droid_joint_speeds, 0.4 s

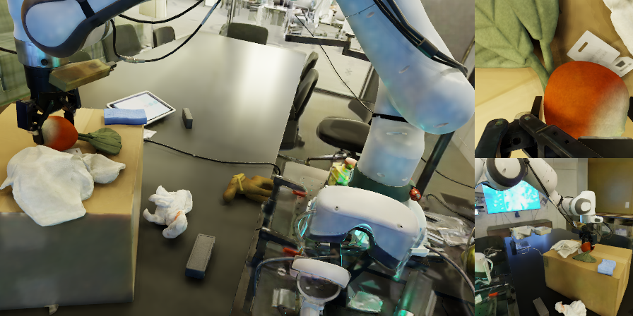R joints 10 45 1 -79 -1 124 13, 722 142 293, 0 0 -100, 2 100 0, 85. Camera 193 678 690, 16 -85 -51, -95 -28 16

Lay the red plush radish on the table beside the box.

[0.00, 0.00, 0.00, 0.00, 0.00, 0.00, 0.00, 0.47]
